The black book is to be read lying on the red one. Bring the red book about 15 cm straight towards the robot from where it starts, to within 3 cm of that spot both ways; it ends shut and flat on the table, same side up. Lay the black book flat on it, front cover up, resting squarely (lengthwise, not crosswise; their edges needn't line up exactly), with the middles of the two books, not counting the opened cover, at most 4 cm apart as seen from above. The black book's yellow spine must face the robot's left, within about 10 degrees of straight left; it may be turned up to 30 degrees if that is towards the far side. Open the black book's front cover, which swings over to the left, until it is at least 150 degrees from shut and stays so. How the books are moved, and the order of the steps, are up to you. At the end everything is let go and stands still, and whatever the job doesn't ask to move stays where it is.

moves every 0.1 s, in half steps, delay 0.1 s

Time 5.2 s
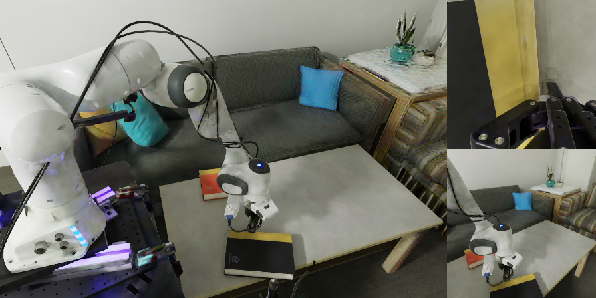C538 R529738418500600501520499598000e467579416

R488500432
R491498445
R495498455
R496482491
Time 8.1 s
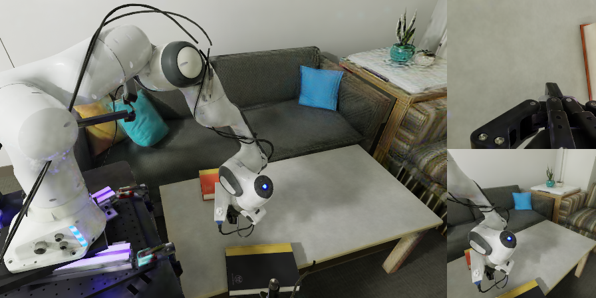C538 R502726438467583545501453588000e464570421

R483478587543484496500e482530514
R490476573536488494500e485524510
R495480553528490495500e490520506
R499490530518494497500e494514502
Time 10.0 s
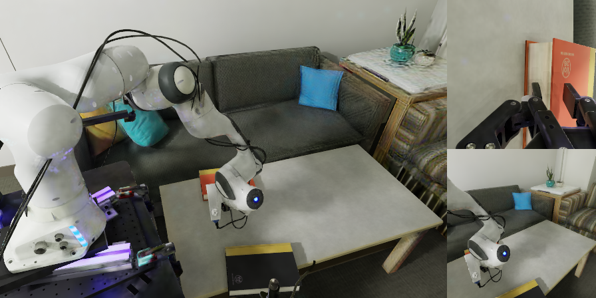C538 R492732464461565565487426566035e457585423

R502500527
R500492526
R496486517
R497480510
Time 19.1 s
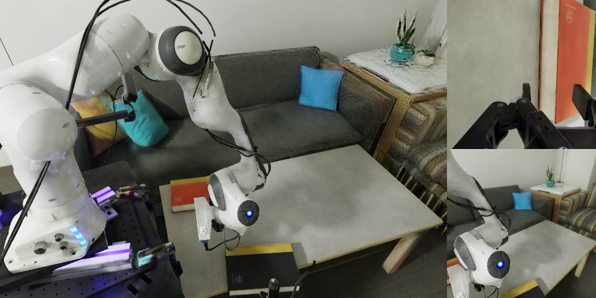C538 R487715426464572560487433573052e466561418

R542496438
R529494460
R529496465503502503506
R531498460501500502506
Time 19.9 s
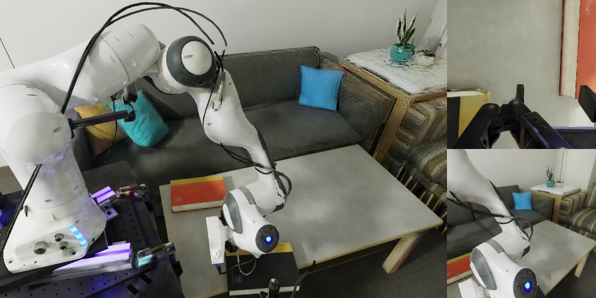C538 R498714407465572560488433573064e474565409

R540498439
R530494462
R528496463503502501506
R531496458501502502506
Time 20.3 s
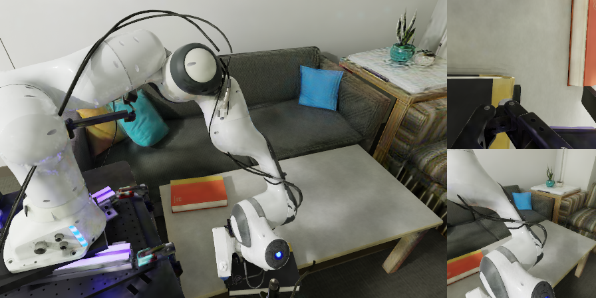C538 R504714397466572561488432573071e478568404

R540496439
R529494460
R528496461503502501506
R531498458500500500506
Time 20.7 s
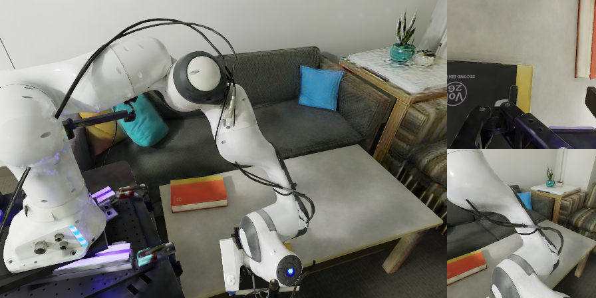C538 R509714387467571562489432573077e481571398

R538498444
R529494458e521506451
R522496468505502502506e518502454
R521496477503502501506
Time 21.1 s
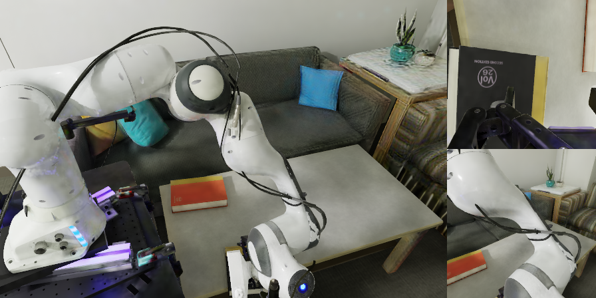C538 R514714378467572561488432573083e484573392

R522496474500502500505
R516496476
R515498483
R514498486e510498470
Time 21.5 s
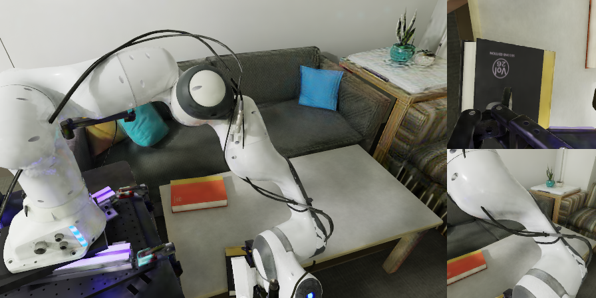C538 R518714373467572561488433573088e485573387

R511496485e511496468
R514494486
R512494487
R509496490
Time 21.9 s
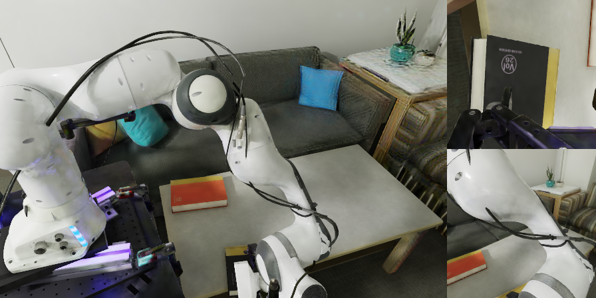C538 R519714370468572561488432573088e487573383

R508498493
R507496495
R504496500
R504496500
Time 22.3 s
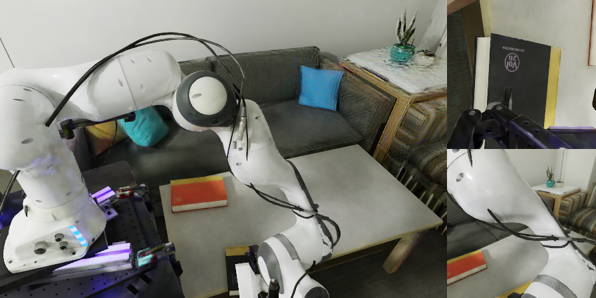C538 R520714369467572561488432573088e487574382

R504496500e504496488
R504496499
R504498499
hold
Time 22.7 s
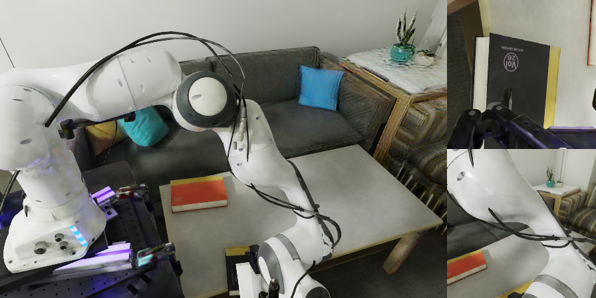C538 R520713369467572562489432573088e487573382

hold
hold
hold
hold
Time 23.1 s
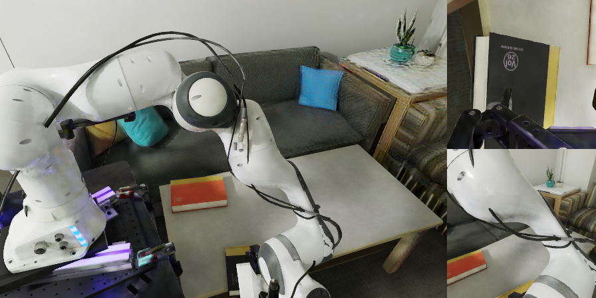C538 R520713369467571562489432572088e487574380

R508510493506506498500e502512484
R525538477515520490500e506542450
R545570456524536480500e504578408
R550586437530544473500e495600384
R547570440528542474500e484590395
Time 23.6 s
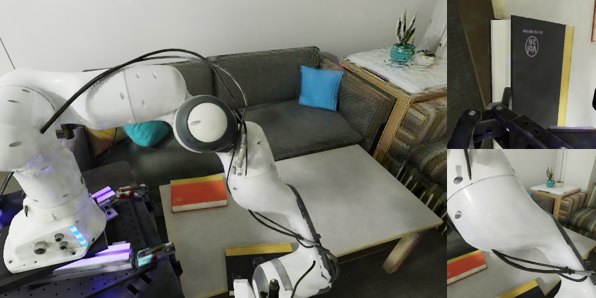C538 R526722363486566574495425566088e488582371

R535542463517526483500e483560436
R516516491505508491500e493522481
R510500509
R505498507
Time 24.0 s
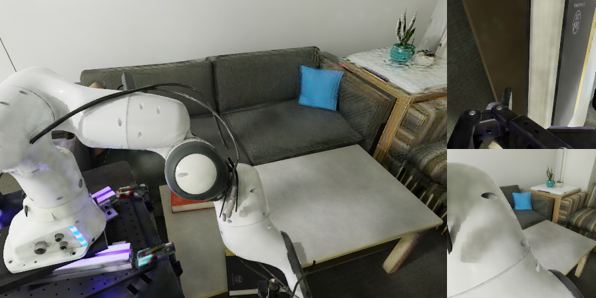C538 R531730356505558581496419558088e485594357

hold
hold
hold
hold
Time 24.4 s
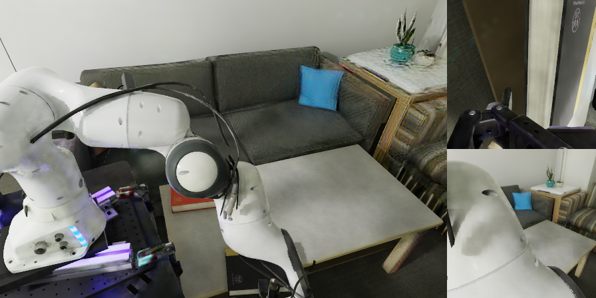C538 R531730357505558581496419559088e485594358

hold
R496508512501500502500e499502498
R490528539503500503500e496510489
R491550570506500504500e490520476
R507552581507500501500e488526464
R525538568506502498500e487526462
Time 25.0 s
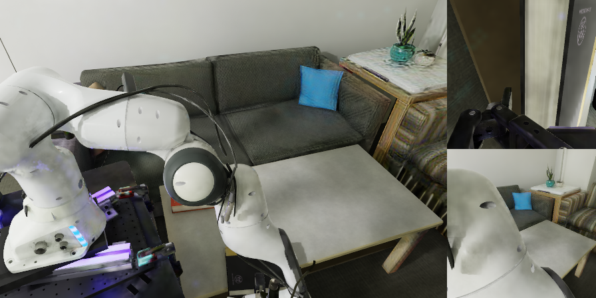C538 R530736367504556583498417556088e485595356

R526518539e491516473
R514506514e495508487
hold
hold
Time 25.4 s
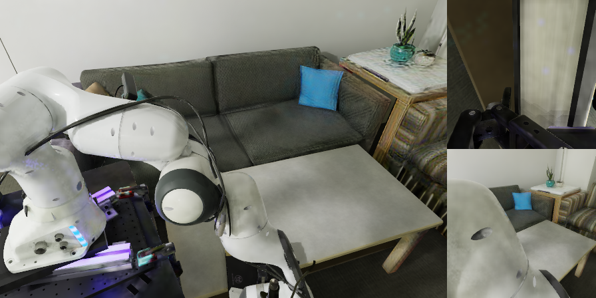C538 R533739374505554584497416555088e483598352

hold
hold
hold
hold
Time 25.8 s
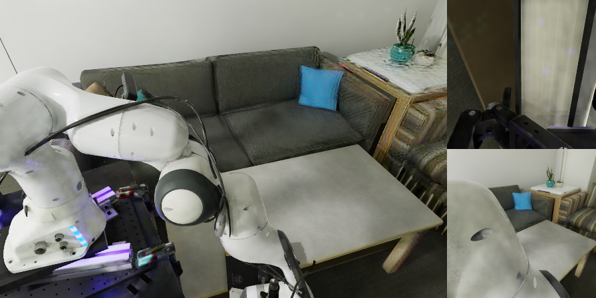C538 R533739374505554584497416555088e483598352

hold
hold
R500500500500500500460
R500500500500500500460
R500500500500500500460
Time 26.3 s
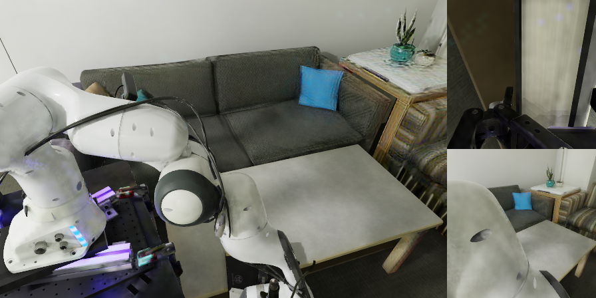C538 R533739374505554584497416554081e483598352

R500506500497500499460
R500506500497500499460
R500506500497500499460
R500506500
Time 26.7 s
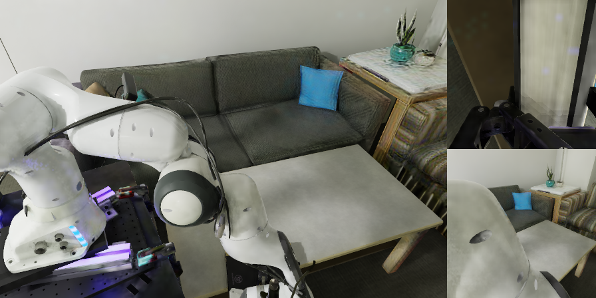C538 R533739374505554584497416554077e483598352

R500506500
R500506500
R500506500
R500506500
R500506500
R500506500
R500506500
R500506500
R500506500
R500506500
R500506500
R500506500
R500506500
R500506500
R500506500
R500506500
R496500501500498500490e500500506
R484486504503494503490e506494519
R474460506507490506490e510484537
R473428507511486506460e516470556
R488400507512486504460e518460566
R505382507515486500460e514458568
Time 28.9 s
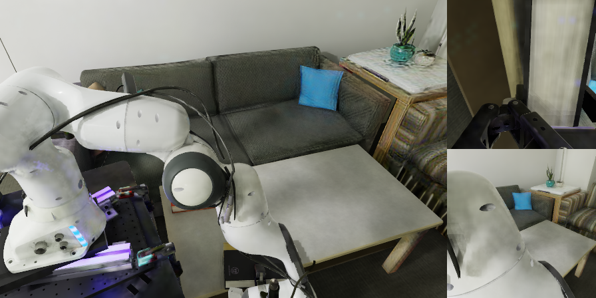C538 R529731375497550587496413550060e485595358

R517380506514490497460e509460561
R521396504511494496460e507466549
R516416509512498497460e504474531
R509454505508498499460e503486512
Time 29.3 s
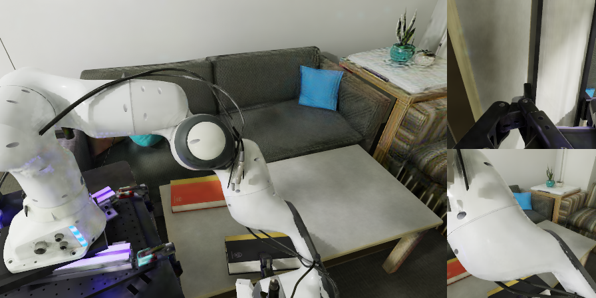C538 R532712376491545589492411544048e486589369

R503480501
R503482501506500500490
R506478504506502498490
R508476503506502498490
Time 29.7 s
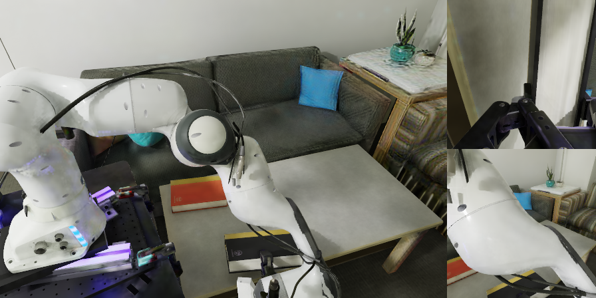C538 R532710376491544589492410543048e486588371

R503484501
R498492501
R498496501
hold
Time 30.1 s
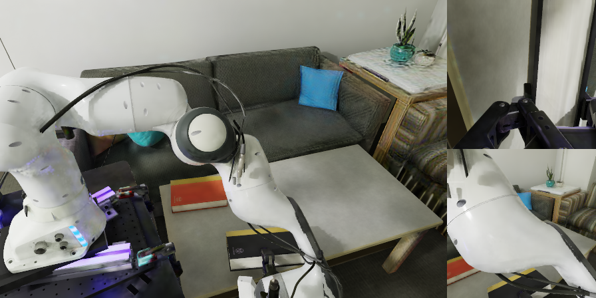C538 R533708376492543590492410542048e487587371

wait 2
R482494524500498500490
R463492547
R451490565501496502490
R467496546e504462522
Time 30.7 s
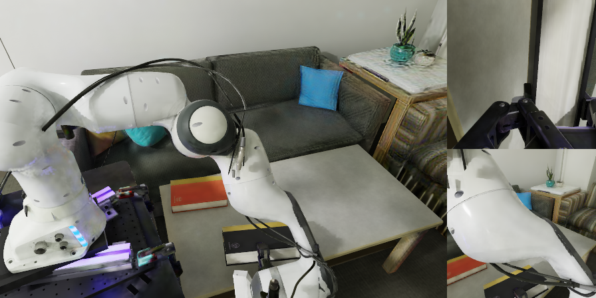C538 R528707382490542590491409541048e487584375

R475494536e505460507
R471490535
R454486553502498499490
R462498545
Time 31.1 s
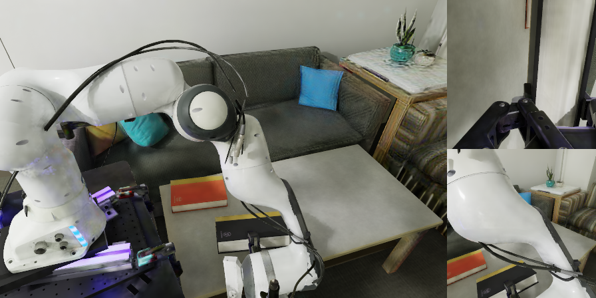C538 R521705391490541591491409540048e487577380

R470498544
R472492539498502501490e497468519
R456488552500500500490e494462524
R465496542
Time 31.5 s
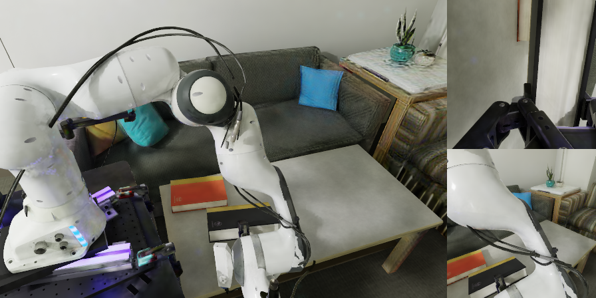C538 R514703401488541590491409540048e485573387

R469498540498498501490
R467500541
R455494555500498500490
R468498543
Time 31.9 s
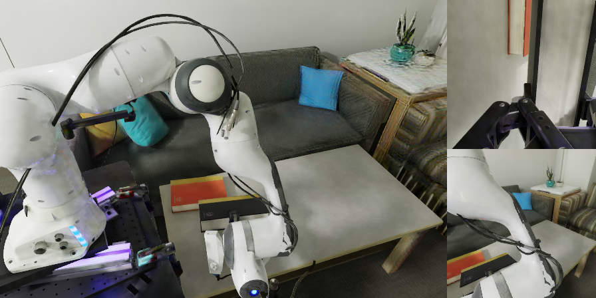C538 R506702411486541590491409540048e484568393

R472500537
R471498540500500500490
R455498555
R466502544
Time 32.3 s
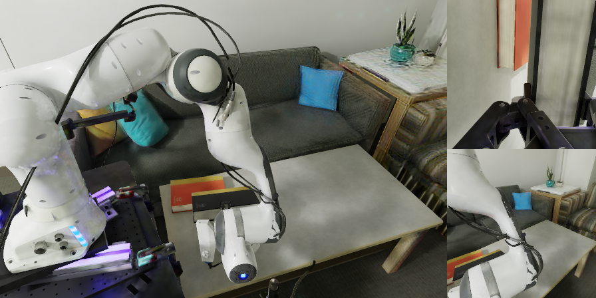C538 R499702420485540590490409539048e481565398

R471504540497498499490
R469500540
R457500554500498500490
R465504542
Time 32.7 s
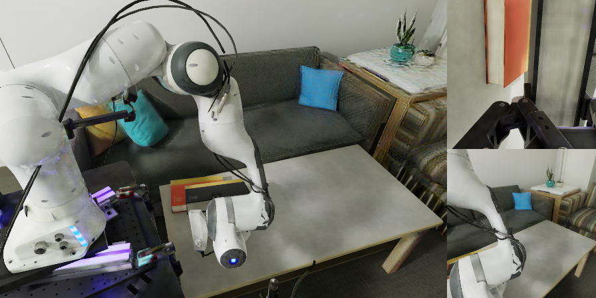C538 R492702430483540590490409539048e478562403

R468506539
R469504540498500501490
R455504555
R465504542
